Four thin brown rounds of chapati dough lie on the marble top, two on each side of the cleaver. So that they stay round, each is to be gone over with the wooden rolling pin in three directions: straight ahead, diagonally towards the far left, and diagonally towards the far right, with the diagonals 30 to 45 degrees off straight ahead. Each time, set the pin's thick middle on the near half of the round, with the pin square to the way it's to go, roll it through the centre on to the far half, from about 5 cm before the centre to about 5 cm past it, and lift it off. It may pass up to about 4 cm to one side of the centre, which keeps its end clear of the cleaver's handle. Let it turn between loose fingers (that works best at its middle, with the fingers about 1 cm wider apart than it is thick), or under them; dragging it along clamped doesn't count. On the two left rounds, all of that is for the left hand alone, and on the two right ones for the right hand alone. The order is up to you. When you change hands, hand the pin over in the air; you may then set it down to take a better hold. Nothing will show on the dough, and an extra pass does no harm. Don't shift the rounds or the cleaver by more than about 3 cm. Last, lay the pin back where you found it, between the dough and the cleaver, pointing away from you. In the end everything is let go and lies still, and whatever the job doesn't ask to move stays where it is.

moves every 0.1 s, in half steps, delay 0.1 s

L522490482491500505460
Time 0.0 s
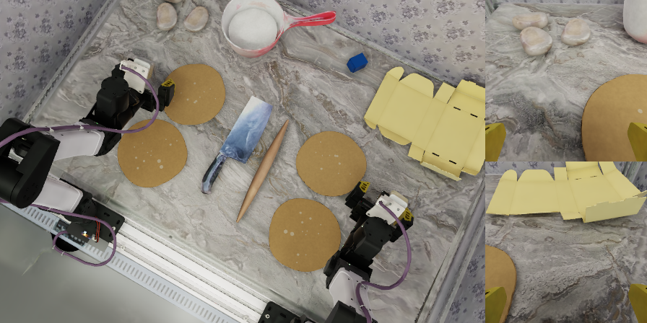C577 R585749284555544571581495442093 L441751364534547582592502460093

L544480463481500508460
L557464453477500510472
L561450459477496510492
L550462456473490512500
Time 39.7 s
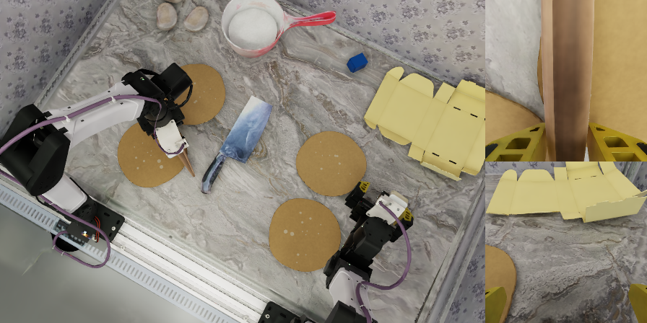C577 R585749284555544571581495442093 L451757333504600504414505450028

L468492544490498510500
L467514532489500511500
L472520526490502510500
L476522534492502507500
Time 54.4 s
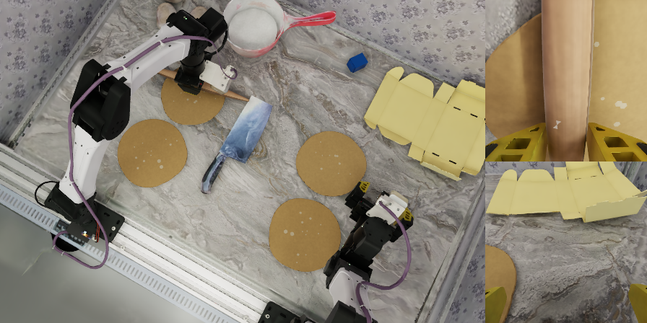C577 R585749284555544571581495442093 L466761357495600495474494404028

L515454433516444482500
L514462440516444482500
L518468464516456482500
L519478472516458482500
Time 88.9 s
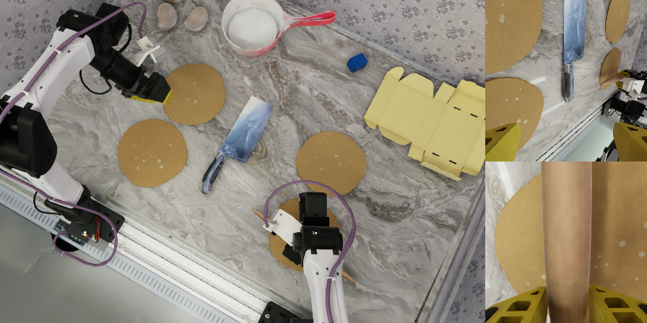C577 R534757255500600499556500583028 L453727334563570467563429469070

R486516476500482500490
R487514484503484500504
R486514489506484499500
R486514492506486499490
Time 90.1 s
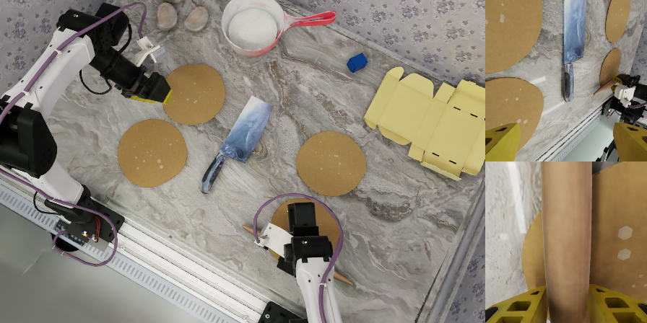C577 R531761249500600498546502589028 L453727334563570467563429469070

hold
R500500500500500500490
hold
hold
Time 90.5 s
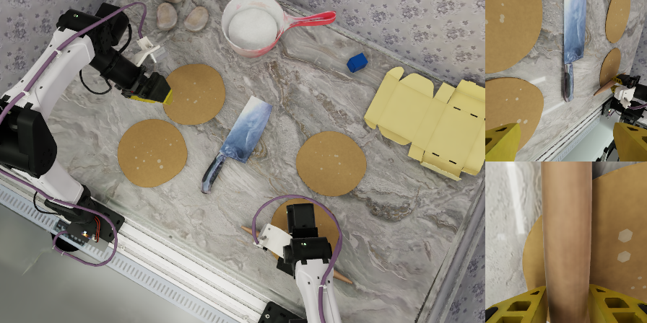C577 R530761250500600499544501590028 L453727334563570467563429469070

R501500498500500500504
R511498509500502500514
R521496519503502500511
R529496538503502500507
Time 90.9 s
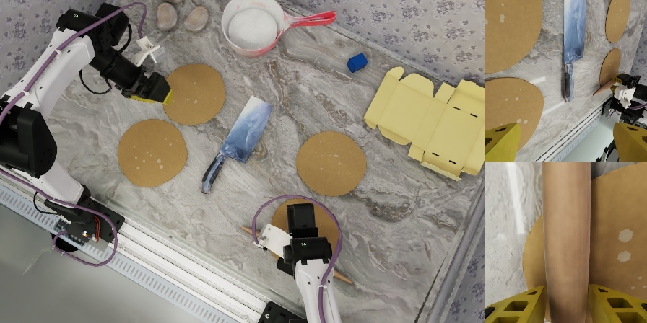C577 R531761250500600499544501590035 L453727334563570467563429469070

R532498556
R538496581
R541496591
R539496587
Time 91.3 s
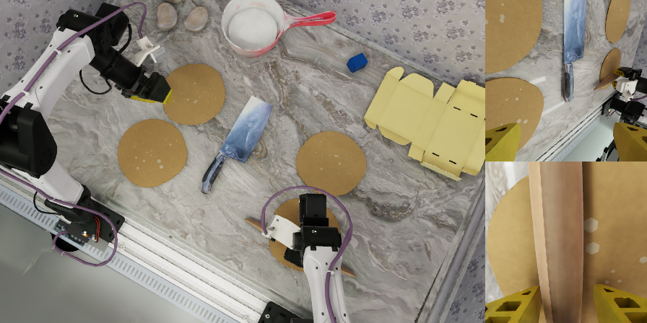C577 R536762256500600498546502589038 L453727334563570467563429469070

R533498574
R527498559
R524498550
R521498542
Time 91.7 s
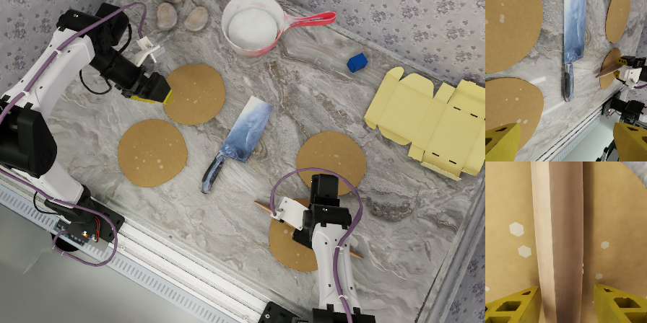C577 R540762267500600500545500589038 L453727334563570467563429469070

R518500535
R517502531
R518502529
R517502531
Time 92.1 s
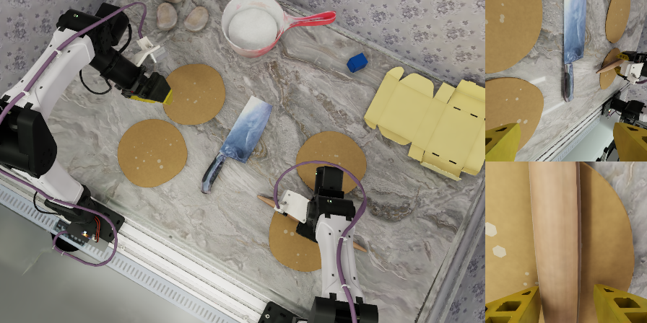C577 R542762270500600500545500589038 L453727334563570467563429469070

R513500526
R508502522497500500500
R504504521
R504504518
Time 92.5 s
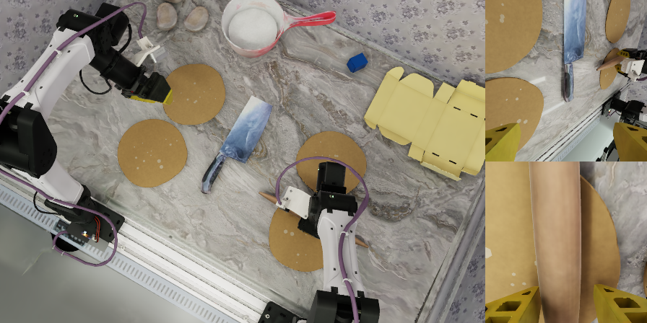C577 R543762272500600500545500590038 L453727334563570467563429469070

R503504512
R503502510
R503502510
R504502511
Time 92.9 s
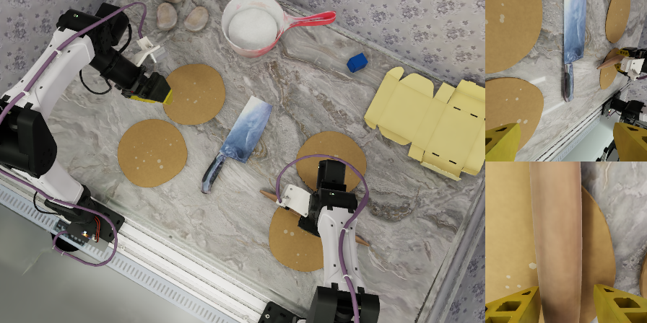C577 R543762273500600500545500590038 L453727334563570467563429469070

R504502511
R502502507
hold
hold
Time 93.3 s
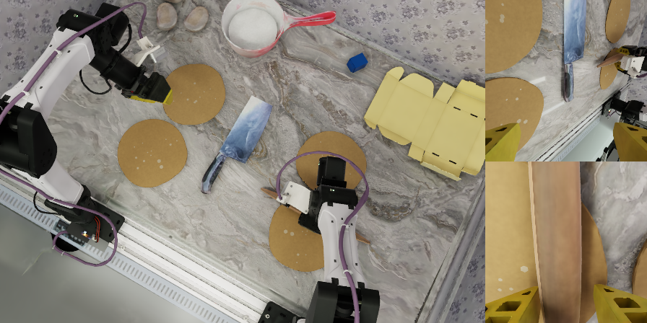C577 R543762275500600500545500590038 L453727334563570467563429469070

R501500496
R501500496
hold
hold
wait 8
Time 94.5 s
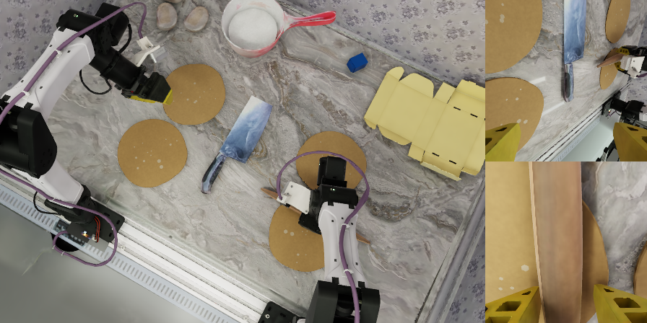C577 R543762274500600499545501589038 L453727334563570467563429469070

hold
R500500500500498500482
R500500500500498500482
R500500503500498500490
R500500503500498500493
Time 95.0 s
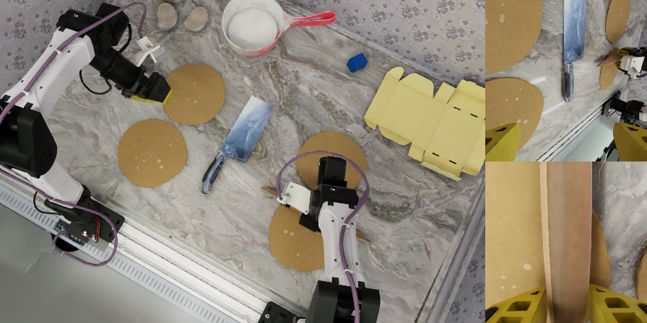C577 R543762274500600498545502589028 L453727334563570467563429469070

R500500503501500498493
R500500503501500498493
R497480488500486500490
R494460472500472500490
R488454450500460500504
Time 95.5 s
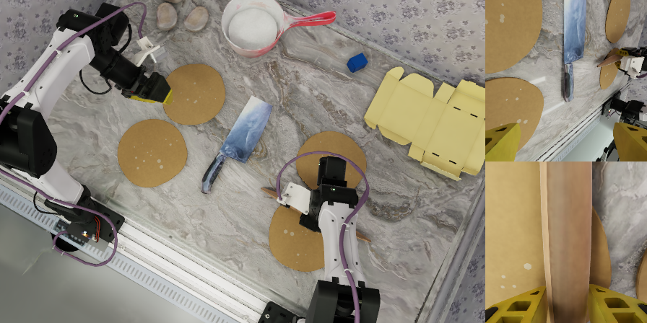C577 R543762273499600498542502591028 L453727334563570467563429469070

R485452432503452500500
R481470414502448501490
R478492401494446501490
R479506407494448501490
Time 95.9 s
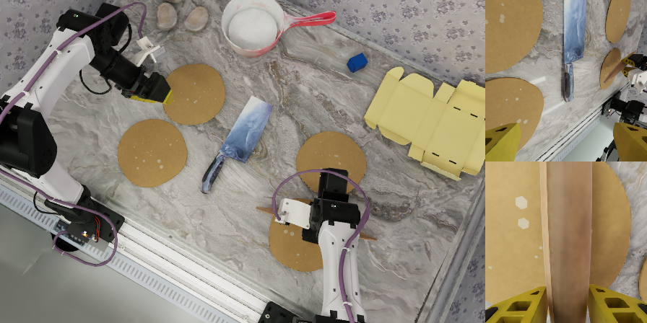C577 R542755266500600501522499598028 L453727334563570467563429469070

R482510422496452499504
R485510435497458500500
R487514449498466499490
R487518459500472500490
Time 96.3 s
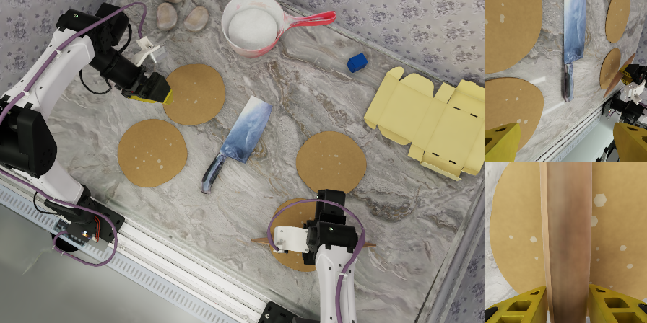C577 R541757254500600499500501600028 L453727334563570467563429469070

R488518467500478500490
R490516477503480500504
R491514485506482499500
R491516488506484499490
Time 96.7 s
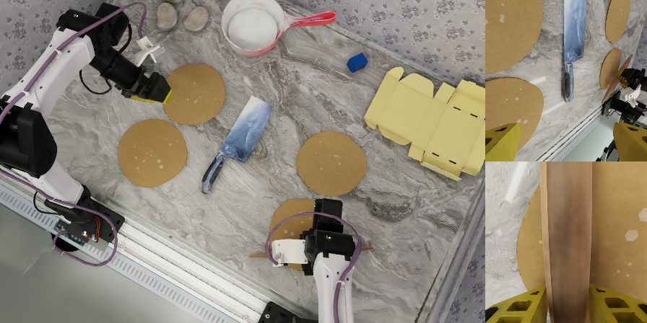C577 R540759250499600496492504600028 L453727334563570467563429469070

R492516491507486501490
R492514494508488499490
R494508498508490499504
R495504503508492499500
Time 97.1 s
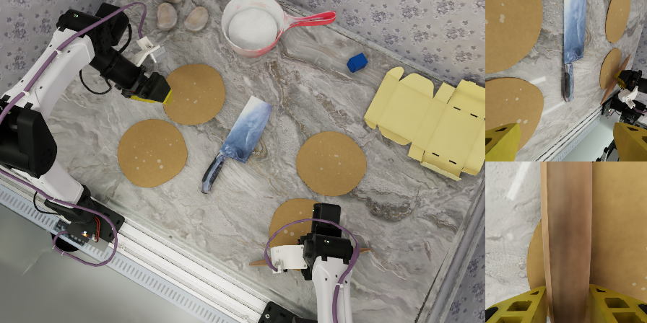C577 R539761247499600495487505599028 L453727334563570467563429469070

R496502505508494499490
R495504503508496499490
R495504503508496499490
R496502502506498499504
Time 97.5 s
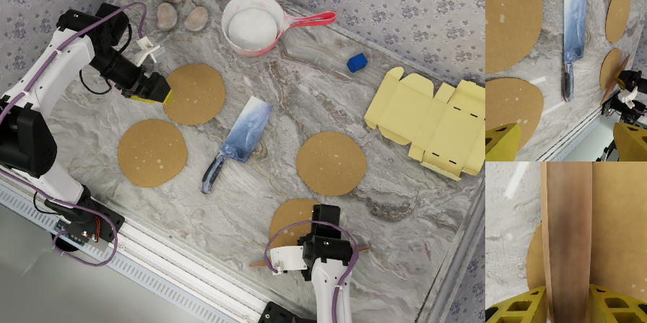C577 R539761247500600496485504599028 L453727334563570467563429469070

hold
R500500503503500500490
hold
hold
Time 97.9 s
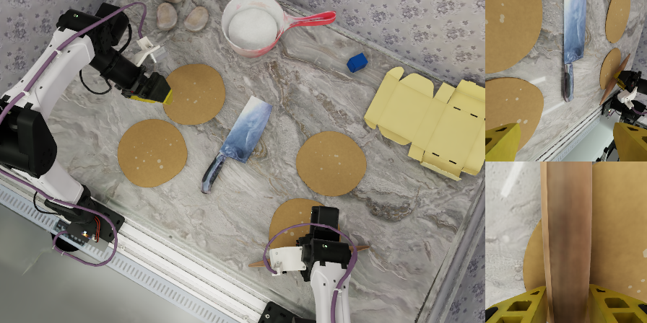C577 R539761248500600499484501599028 L453727334563570467563429469070

R498500499500500500504
hold
R498500499500500500490
hold
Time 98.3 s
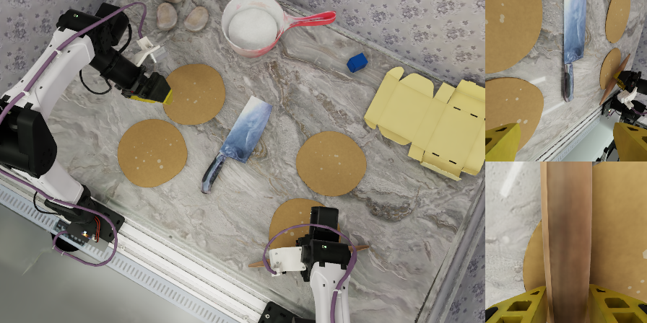C577 R539762248500600499484501599028 L453727334563570467563429469070

hold
R503498510500504500514
R506496522501508498512
R501496544501508498508
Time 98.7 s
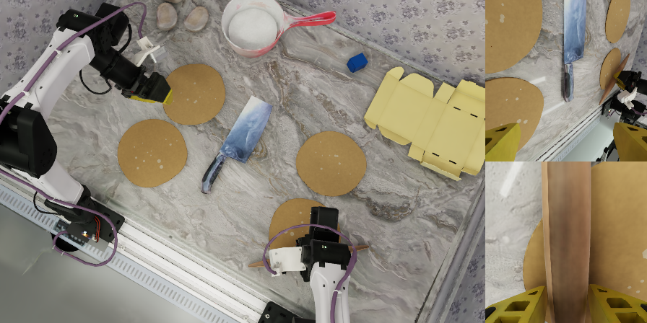C577 R539761248500600499484501599034 L453727334563570467563429469070

R497496566500508500500
R491496589503506500500
R491496599504506501500
R490496594506506499500
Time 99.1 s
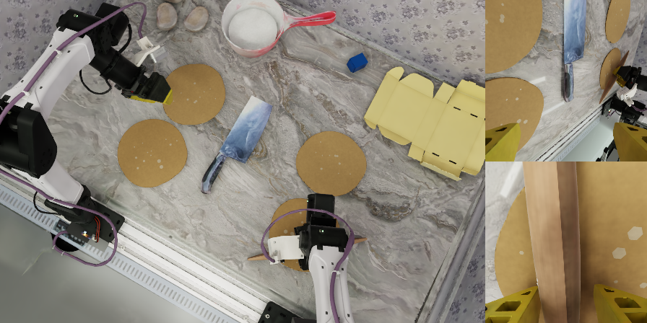C577 R537762257500600497484503599039 L453727334563570467563429469070

R493498583504506501500
R492498568504506501500
R494500556502506501500
R494500546
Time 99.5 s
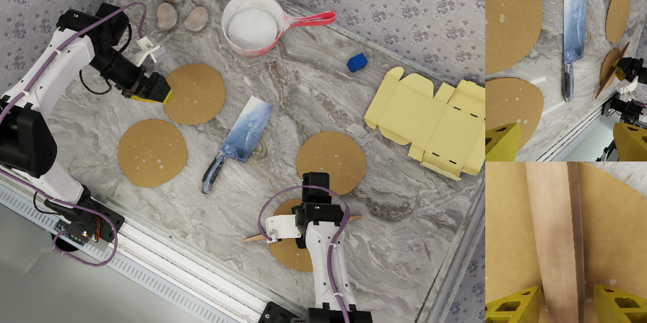C577 R537761266501600499485501599039 L453727334563570467563429469070

R493502541
R494502536
R495502532
R495502532
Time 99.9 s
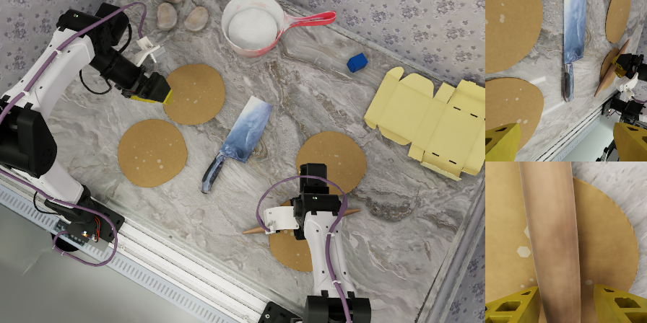C577 R536762271501600499485501599039 L453727334563570467563429469070

R494502531499500502500
R493504528499496502500
R494504521
R496504515
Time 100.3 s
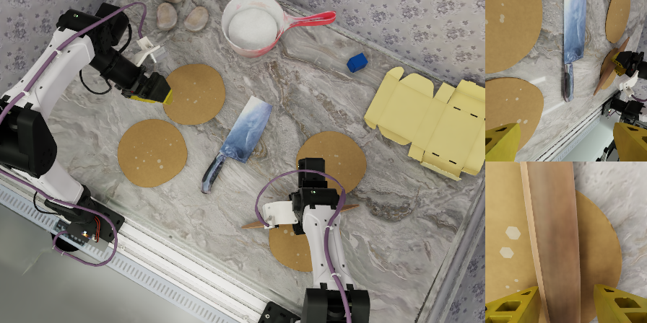C577 R535762274501600499485501599039 L453727334563570467563429469070

R496504515
R497504513
R497504513
R499502512
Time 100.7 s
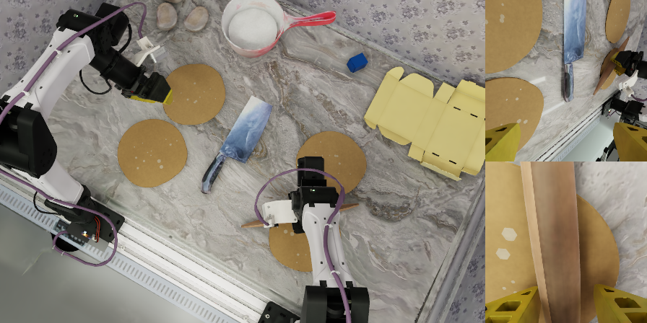C577 R535762274501600499484501599039 L453727334563570467563429469070

R498500506
R498500503
hold
hold
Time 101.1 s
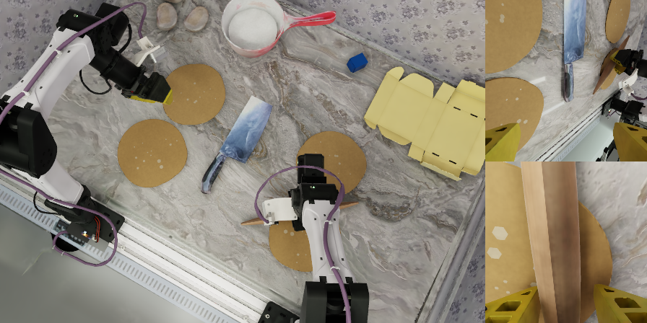C577 R535762275501600499484501599039 L453727334563570467563429469070

hold
R498500499499500502482
R498500499499500502482
R497500500500500500490
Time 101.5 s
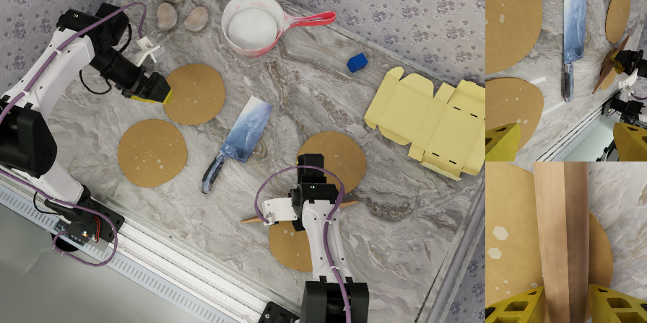C577 R535762276501600499484501599029 L453727334563570467563429469070

R498500499499500502493
R498500499500500500493
R498500499500500500493
R518474509
R541450519
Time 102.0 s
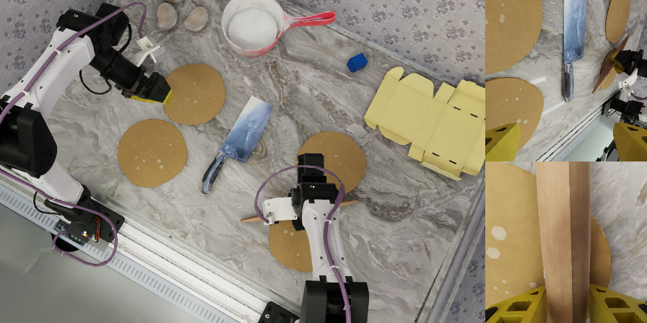C577 R535762276501600499484501599028 L453727334563570467563429469070

R565450531499502502490
R581466526494504501490
R572492506487502500490
R564510499486500502490
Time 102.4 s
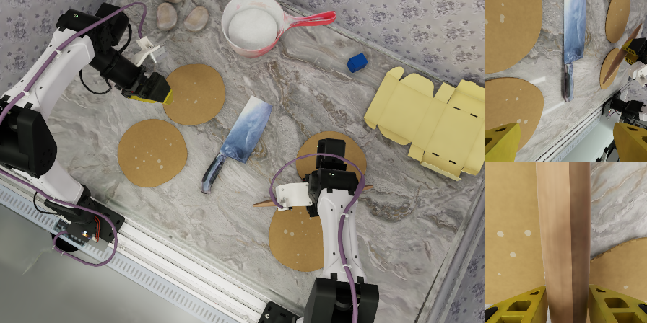C577 R544755285501600504485496599028 L453727334563570467563429469070

R557516502489498501490
R556516506492500501504
R543512503494500501490
R523510506494500501493
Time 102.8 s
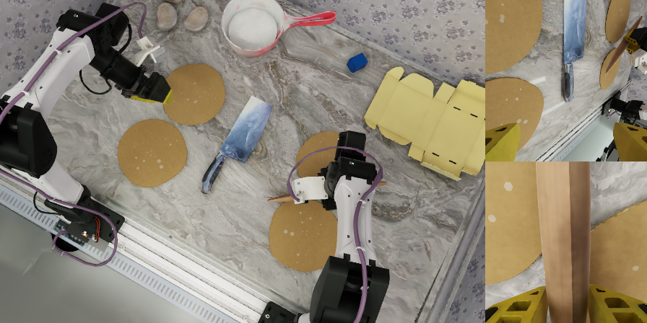C577 R553758288500600500486500599028 L453727334563570467563429469070

R508510509497500500493
R503510512497500500493
R501510511
R502508514
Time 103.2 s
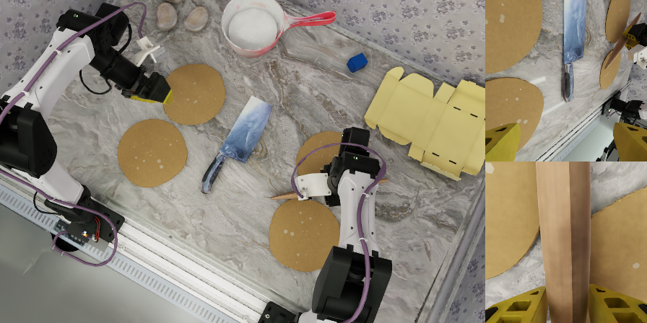C577 R554760289500600499485501599028 L453727334563570467563429469070

R499506514
R497506513
R496506515
R498504509
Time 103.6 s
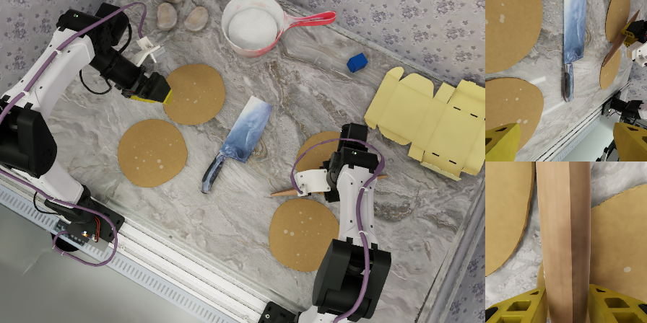C577 R554761292500600499484501599028 L453727334563570467563429469070

R499502504
hold
hold
hold
R498504503498504499514
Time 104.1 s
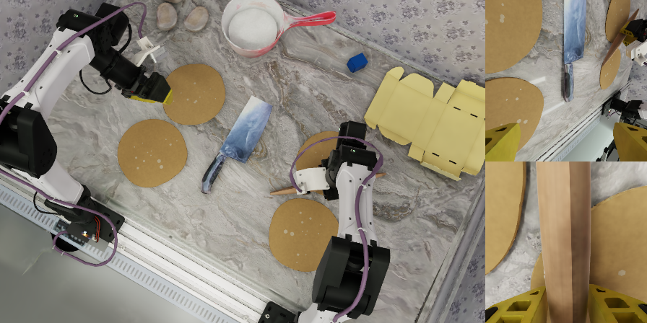C577 R553761293500600499484501599028 L453727334563570467563429469070

R493506505498500499511
R490506525498500499507
R491504541
R491502564
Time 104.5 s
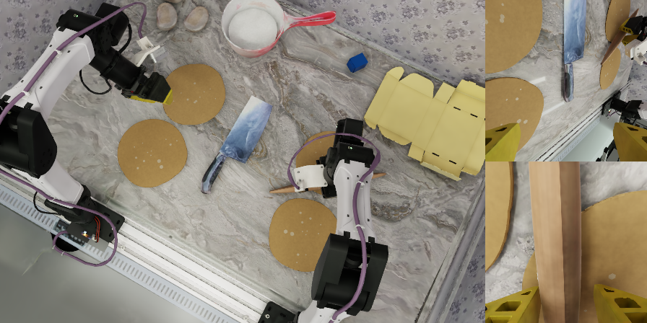C577 R552762297500600500483500599039 L453727334563570467563429469070

R487502571
R489504543494502501500
R491506528492504501500
R492506517486504502500
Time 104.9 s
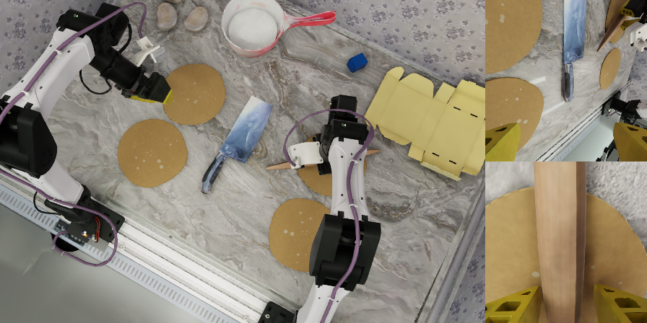C577 R551761310501600504482497598039 L453727334563570467563429469070

R493504525489504501500
R492506514489502501500
R492508504489502501500
R494506498489502501500
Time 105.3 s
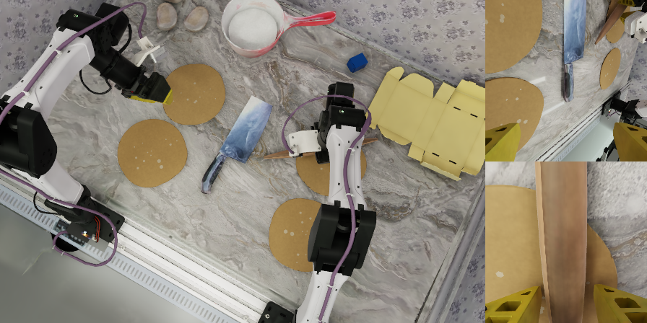C577 R550761317501600503483497598039 L453727334563570467563429469070

R496506499489502501500
R496508499489502501500
R494508501490502500500
R494508498490500500500
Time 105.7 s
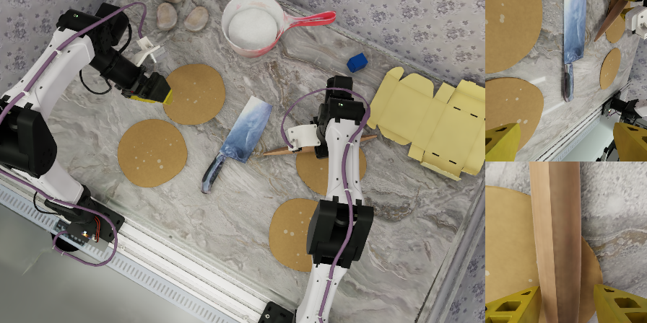C577 R549761321500600503483498599039 L453727334563570467563429469070

R495508496490500500500
R497508495490502500500
R499510489492502501500
R500510484490502500500
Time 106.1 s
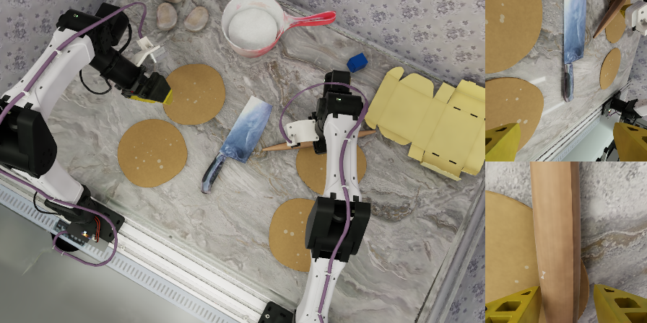C577 R548761323500600502483498598039 L453727334563570467563429469070

R499510482490502500500
R499510482490502500500
R501510483492502501500
R501508486493500499500
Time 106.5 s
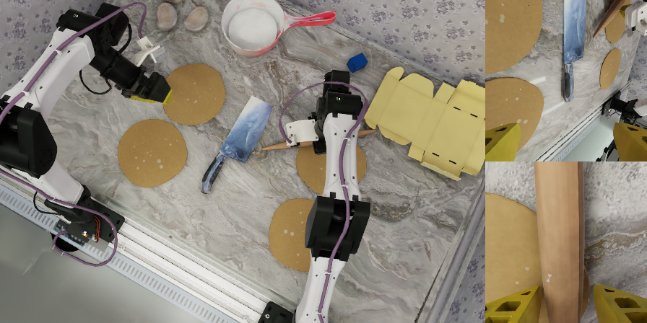C577 R548761322500600501483499599039 L453727334563570467563429469070

R501506488
R502506491
R502504494
R502504494
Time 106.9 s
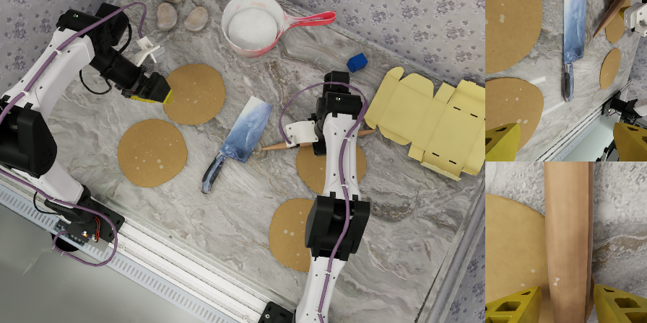C577 R548761321500600499483501599039 L453727334563570467563429469070

R501504496
R502504497
R502504497
R502504497
R502504497
R502504497
R502504497
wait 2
R500498503
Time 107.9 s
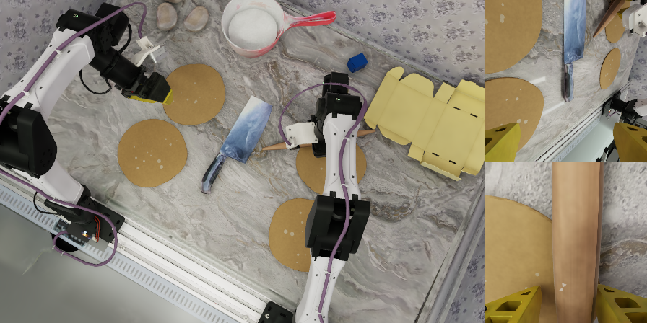C577 R548762320500600498483502599039 L453727334563570467563429469070

R500498503
R500498503
R500498503
R500498503
hold
R500498503502500501482
R500498503502500501482
R500498503500500500490
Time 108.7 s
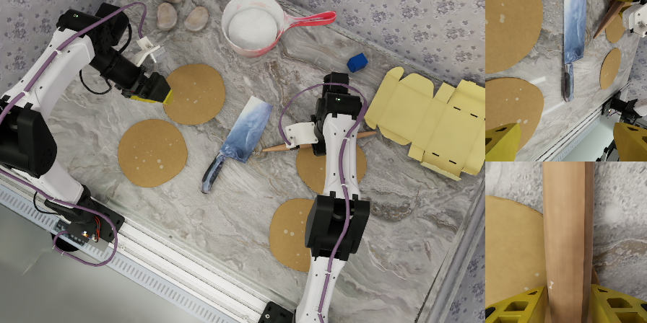C577 R548762320500600498483502599029 L453727334563570467563429469070

R500498503500500500493
R502498504500502500493
R500498503500502500493
R500478490503514500490
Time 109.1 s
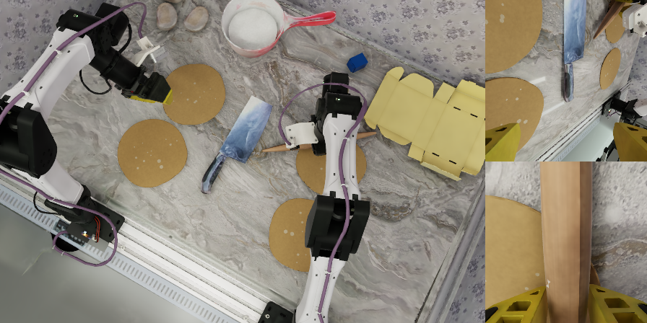C577 R548762320500600498483502599028 L453727334563570467563429469070

R497458478504528501490
R496452456504540501490
R494446439507548501490
R495444438513554500490
